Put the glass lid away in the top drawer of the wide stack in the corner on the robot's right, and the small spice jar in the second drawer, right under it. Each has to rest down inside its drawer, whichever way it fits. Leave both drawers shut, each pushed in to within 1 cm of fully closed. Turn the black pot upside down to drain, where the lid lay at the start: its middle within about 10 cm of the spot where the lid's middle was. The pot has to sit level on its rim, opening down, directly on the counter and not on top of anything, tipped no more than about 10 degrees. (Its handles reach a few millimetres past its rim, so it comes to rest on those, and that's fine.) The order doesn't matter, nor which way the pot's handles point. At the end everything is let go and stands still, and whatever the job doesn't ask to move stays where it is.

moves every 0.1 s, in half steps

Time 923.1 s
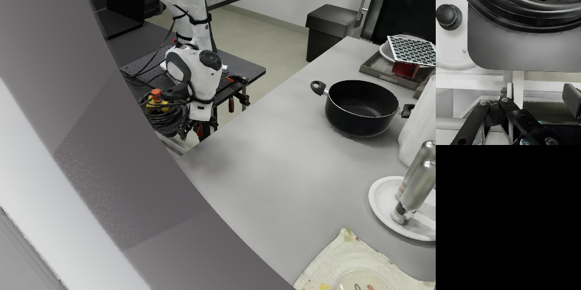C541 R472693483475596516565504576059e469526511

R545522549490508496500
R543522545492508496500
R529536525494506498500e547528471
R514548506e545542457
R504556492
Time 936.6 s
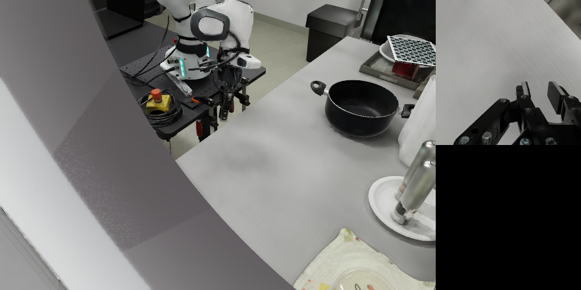C541 R502659463486592464489534593026e477510541

R589480535492476496500
R573484530494480496500
R575484532494480496500
R577484536494478496500
R587484542492476496500
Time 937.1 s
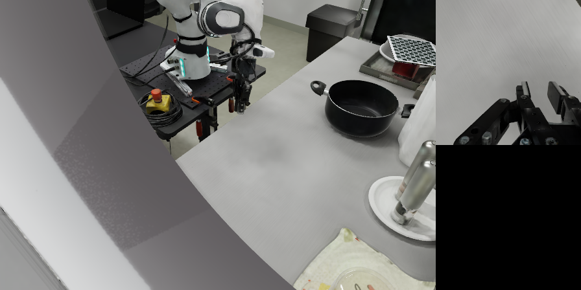C541 R516656470492591459477538589026e478509545

R573486534494480496500
R573486538494480496500
R575488540494478496500
R583488548494474496500
R569490540494480496500
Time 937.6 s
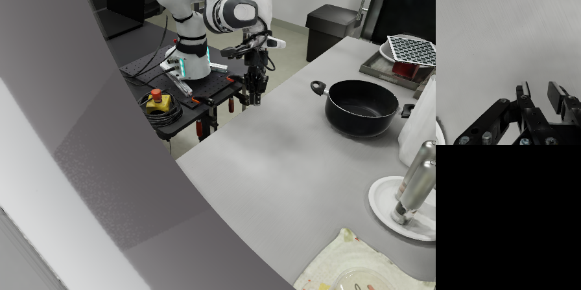C541 R529654478500589455465542584026e479508549

R571492544494480496500
R573492548494478496500
R580492556492476496500
R567494546494480496500
R565496548494480496500
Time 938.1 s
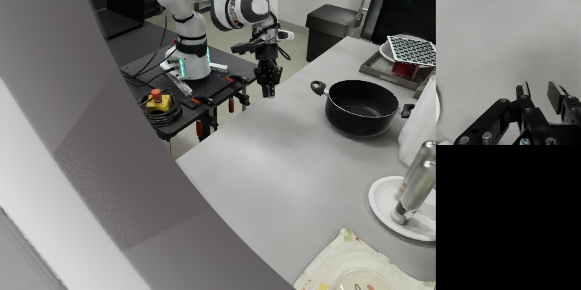C541 R541653487509588453455545577026e481508551

R565498550492480496500
R574498558492478496500
R563498546492482498500
R563500548492482498500
R566502552490480496500
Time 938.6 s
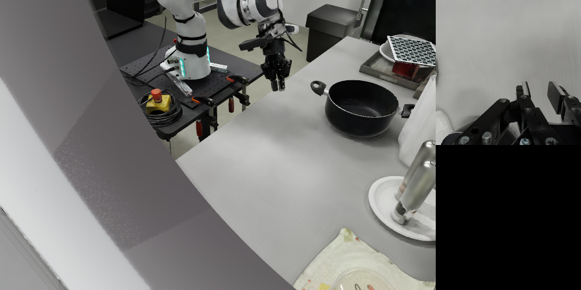C541 R551653498516586452446548569026e483508553

R574504560490478496500
R563504548492482496500
R568506552492482496500
R572510554492482496500
R580512564490480494500
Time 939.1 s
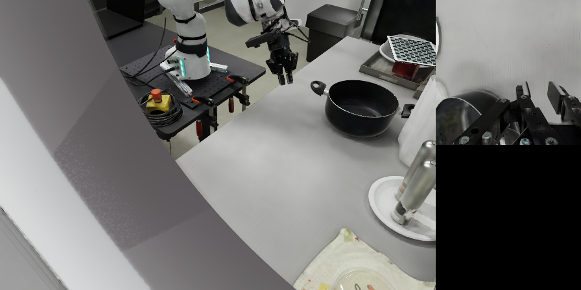C541 R559653509524583451439553559026e485508556

R572512552492484496500
R574514556494482496500
R578516560494482496500
R582516564492480494500
R574516558494484494500
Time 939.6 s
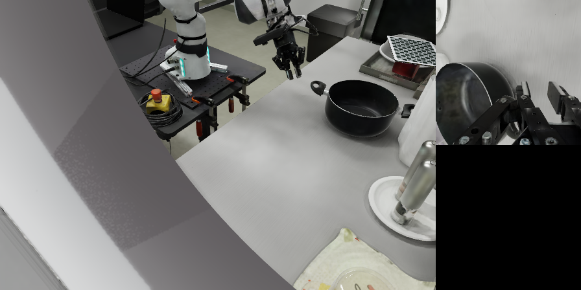C541 R569654520532580450434557549026e488509556

R568516554494484496500
R561516546494488496500
R557516542496488496500
R555514538496490496500
R549514535498492496500
